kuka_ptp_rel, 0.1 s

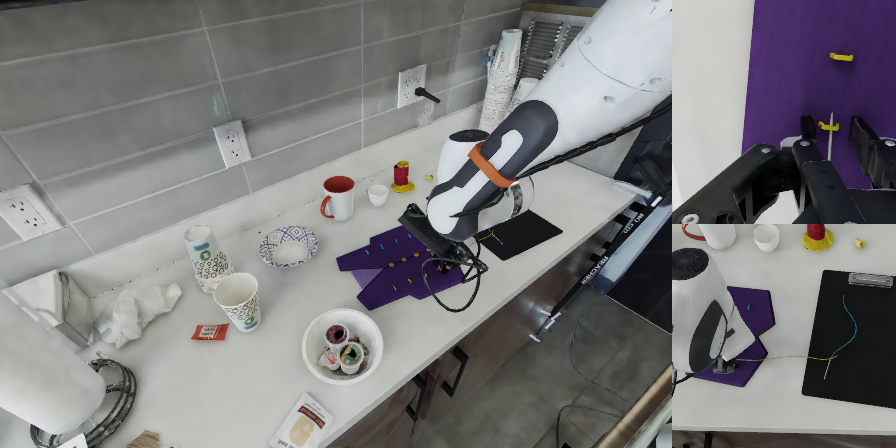R joints 21 24 -16 -134 14 157 85, 508 33 17, 0 0 -100, 100 -2 0, 28. Camera 159 500 631, 67 -35 -65, -51 -86 -6

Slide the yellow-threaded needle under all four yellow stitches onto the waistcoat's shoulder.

PTP_REL {A1 0.04, A2 -0.02, A3 0.01, A4 -0.03, A5 -0.02, A6 0.01, A7 0.06}
GRIP(27.7)
